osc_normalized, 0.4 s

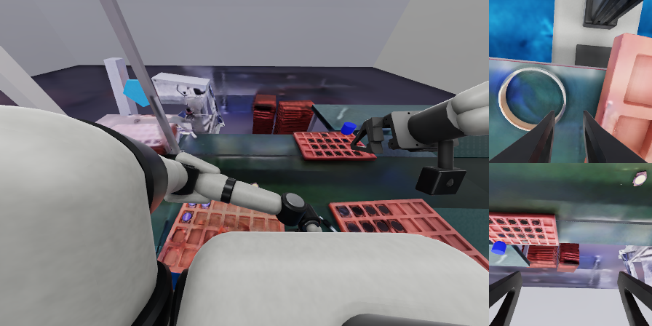R 321 -243 403, 57 0 -82, -4 100 -2, 89. L 173 -134 58, -26 -1 -97, -8 100 1, 27. Base. Camera 65 60 598, 70 0 -71, 0 -100 1

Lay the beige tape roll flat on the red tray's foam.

[0.000, 0.000, 0.000, 0.000, 0.000, 0.000, -0.99, -0.012, -0.006, -0.026, 0.001, -0.001, 0.004, 0.42, 0.000, 0.000, 0.000]
